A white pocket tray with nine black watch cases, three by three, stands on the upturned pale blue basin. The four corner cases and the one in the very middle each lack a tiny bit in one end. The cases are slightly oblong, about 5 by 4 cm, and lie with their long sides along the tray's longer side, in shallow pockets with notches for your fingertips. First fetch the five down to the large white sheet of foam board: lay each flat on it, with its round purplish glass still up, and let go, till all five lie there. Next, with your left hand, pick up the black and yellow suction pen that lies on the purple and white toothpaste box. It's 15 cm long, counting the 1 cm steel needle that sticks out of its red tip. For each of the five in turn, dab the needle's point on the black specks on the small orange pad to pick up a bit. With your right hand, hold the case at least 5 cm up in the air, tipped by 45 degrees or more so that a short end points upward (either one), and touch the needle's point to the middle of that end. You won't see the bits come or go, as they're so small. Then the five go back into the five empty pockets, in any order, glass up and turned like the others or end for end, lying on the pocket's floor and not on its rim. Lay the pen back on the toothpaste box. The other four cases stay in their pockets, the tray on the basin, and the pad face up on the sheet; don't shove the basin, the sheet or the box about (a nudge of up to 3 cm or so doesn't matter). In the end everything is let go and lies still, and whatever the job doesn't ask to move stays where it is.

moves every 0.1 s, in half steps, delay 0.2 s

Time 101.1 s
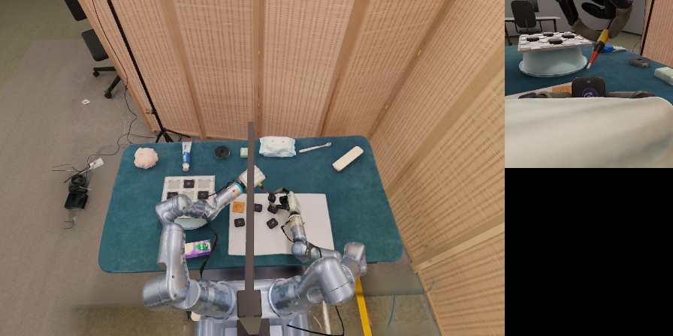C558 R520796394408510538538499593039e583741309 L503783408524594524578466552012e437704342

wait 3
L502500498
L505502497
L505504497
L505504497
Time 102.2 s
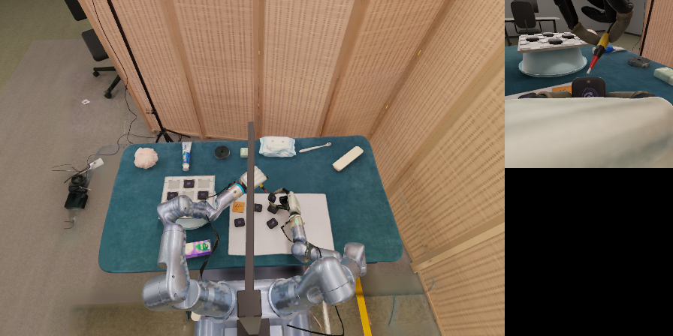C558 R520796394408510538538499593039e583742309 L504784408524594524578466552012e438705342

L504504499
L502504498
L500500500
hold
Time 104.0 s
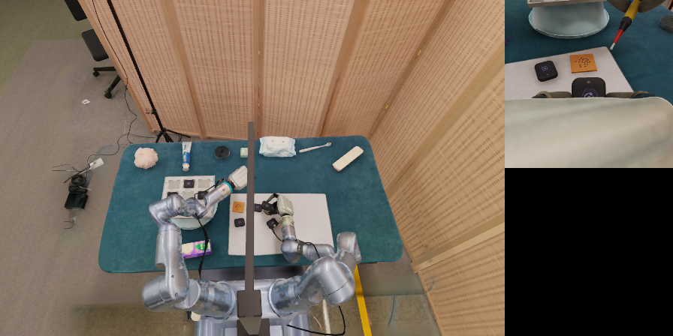C558 R512801386418552524526496596039e577739318 L487789410514597522580476554012e432704342

R474514476490494469490 L454530496496498507493
R474514476490492469490e441490539 L454532494498500510493
R475516474491492467490e436488540 L457532493498500510493
R479518475491492465490 L454534494496498509493
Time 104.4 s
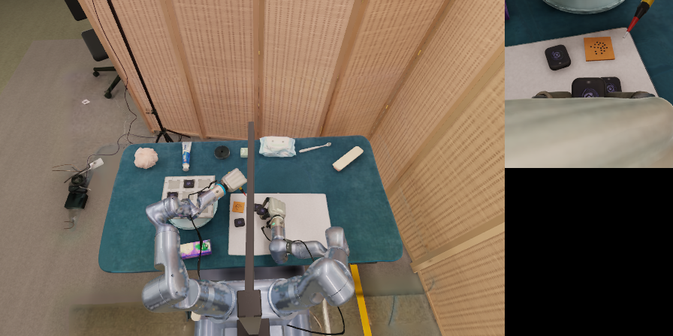C558 R506804381431570516520497598039e567740323 L478795410508598520581482555012e430706341

R476526477492494470490 L460538494496498507493
R478536479492494470490 L463542492498500508493
R485540483494496478490e441494510 L476542489499500506493
R492540490496498489490e457492509 L488540489
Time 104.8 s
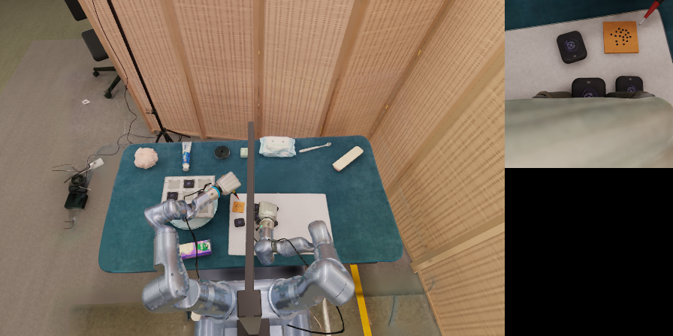C558 R502810376450586508513499599039e555739328 L470802408503598518582488556012e428709340

R502532498499498494490 L498530489
R500522498 L500522492
R502512500500500498526 L500510498
R502504500498500498526e492492509 L500504498
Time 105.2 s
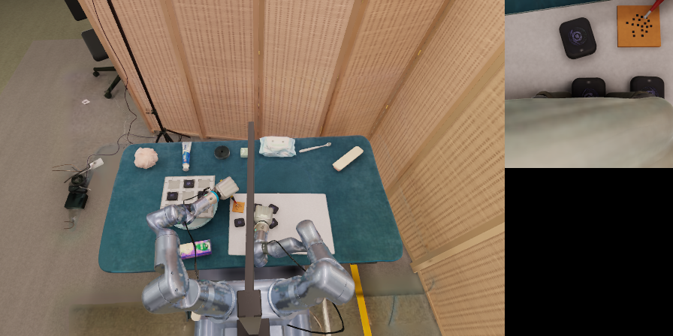C558 R500816375453588506512499599039e547739328 L468809407501598518582489556012e428714338

R502500500500500500513e494490509
R502502500500500500505
hold
hold
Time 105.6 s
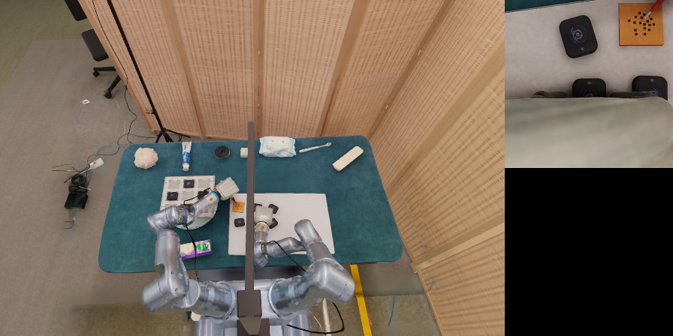C558 R500816375453588507512499599051e547738329 L469809407501598518582489556012e428715338

hold
R500486500
R500472500500498498500
R481466502500490500500
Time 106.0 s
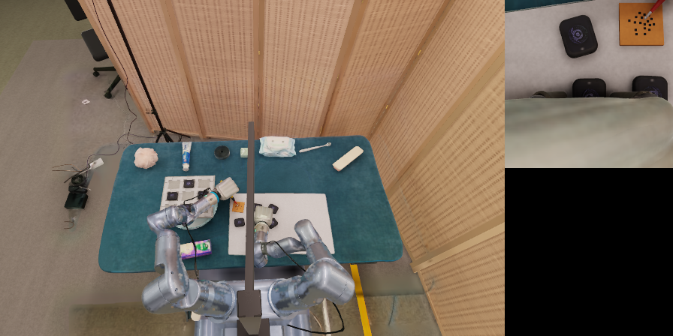C558 R500816374453588506512500599051e546737329 L469809407501598518582489556012e428715338

R463470502500484500500e486466530
R451482502500478500500e474466527
R453494498500478498500
R462498498500482500500
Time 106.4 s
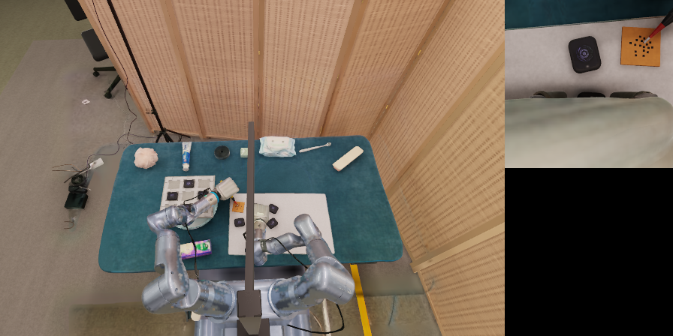C558 R493810374453588501501500600051e545734333 L469809407501598518582489556012e428715338

R477500501500490500500
R483500503502492498500e481484510
R481502502502492498500e478482510
R484504501500492498500
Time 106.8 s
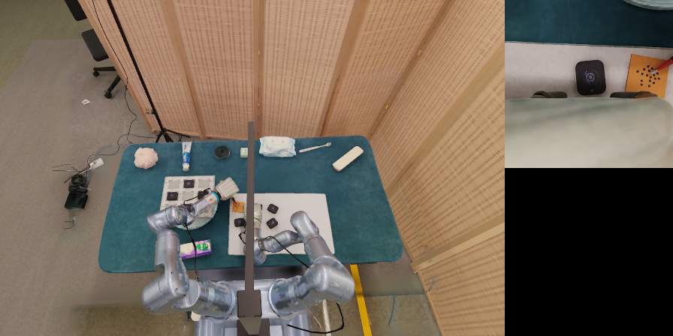C558 R487810374453588497492499600051e542731334 L469809407501598518582489556012e428715338

R487504501500494500500
R489504502500494500500
R491502502e486484507
R491500502500496500500e482482508
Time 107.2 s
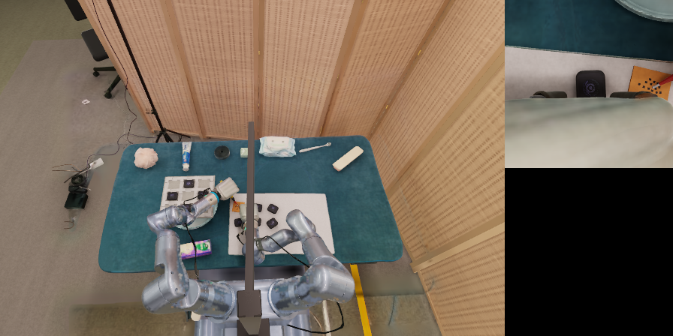C558 R484811373453588494487500599051e539729335 L469809407501598518582489556012e428715338

R491502502500494498500
R493502505
hold
hold
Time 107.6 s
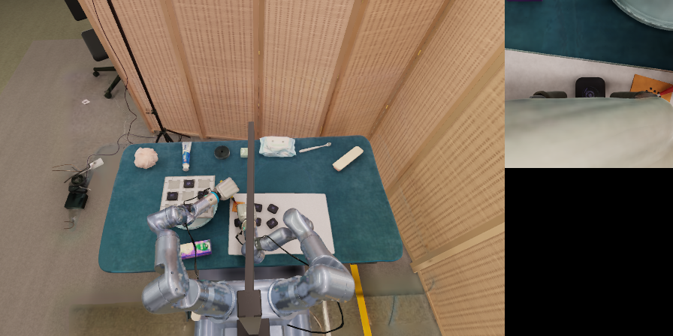C558 R481811374454588493484499599051e538727336 L469809407501598518582489556012e428715338

hold
hold
L500502500
L500504500
L500506500
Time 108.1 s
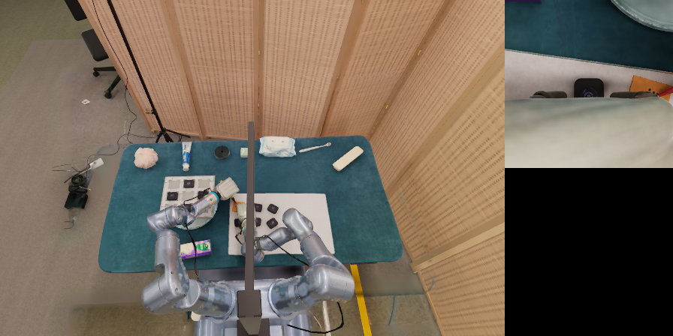C558 R481811374454588493484500599051e537727336 L469809406501598518582489556012e429716338

L502506500
L502506498
L500504500
L500500500
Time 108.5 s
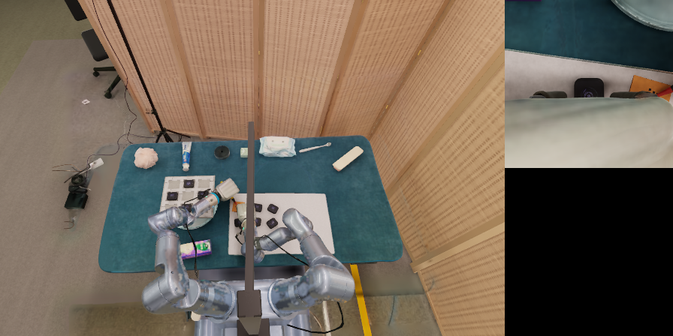C558 R481811374454588493484500599051e537727336 L469810406501598518582489556012e429717337

hold
hold
hold
hold
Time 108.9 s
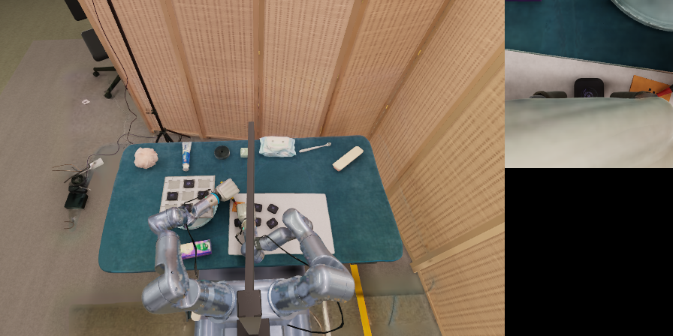C558 R481811374454588493484500599051e537727336 L469811406501598518582489556012e429717337

R500508500
R500514500
R498516498
R498514498
R498512498
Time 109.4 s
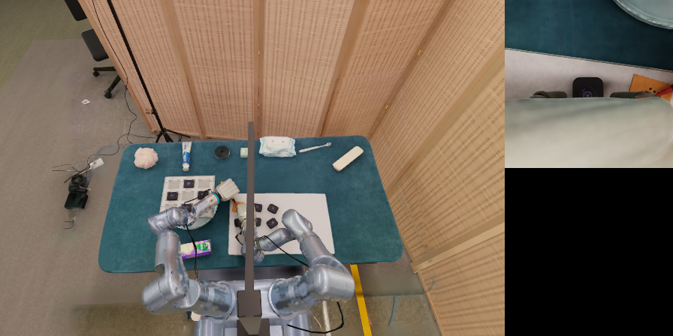C558 R481813374454588493484499599051e536728335 L469811406501598518582489556012e429717337

R498512498e485494501
R500512498e484492501
R500508498
R500506500
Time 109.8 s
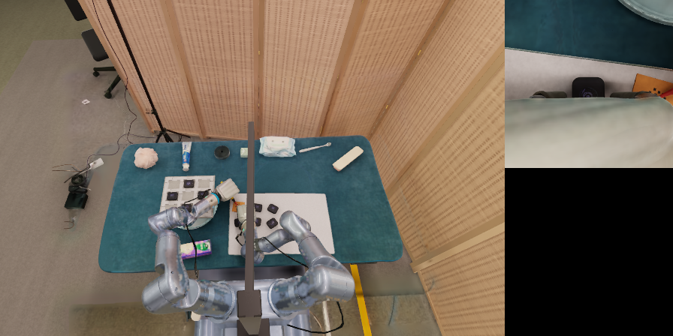C558 R481816374454588493484499599052e535728335 L469811406501598518582489556012e429717337

R498506498
R498504498500498500467
R498502498500498500467
R498502498500500500488e493494503
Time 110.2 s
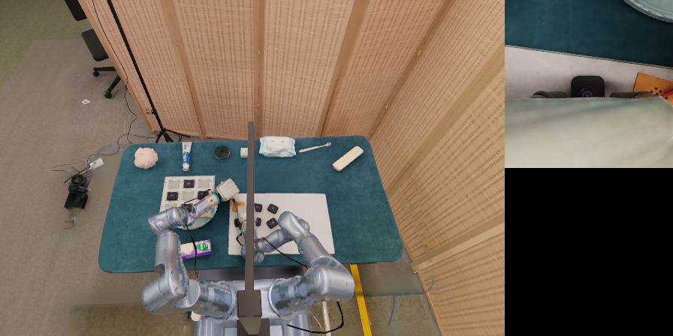C558 R481816374454589493484499599040e534728335 L469811406501598518582489556012e429717337

R500500498500500502489
R500500498500498500489
hold
hold
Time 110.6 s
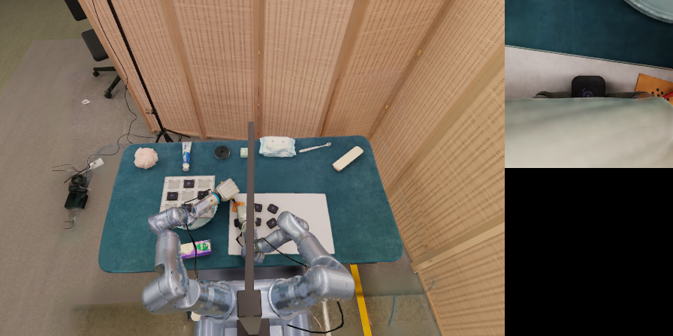C558 R481817374454588493483499599039e533727335 L469811406501598518582489556012e429717337

hold
hold
hold
R500490500
R500482500
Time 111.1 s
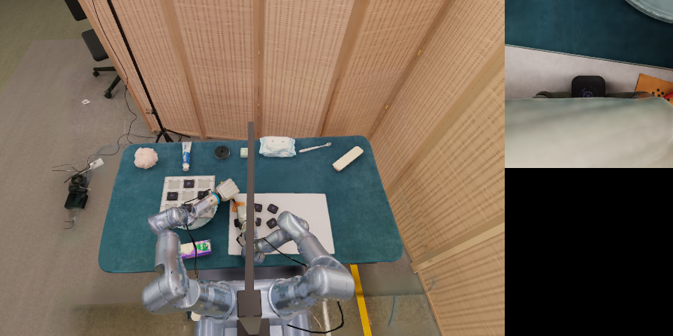C558 R481817374454588493483499599039e534727335 L469811406501598518582489556012e429717337

R503470505502502502490 L500492500
R509464508501504506490 L500484500
R523462515503510517490 L505474503
R536464522503514525490e545484518 L512466502501500496493
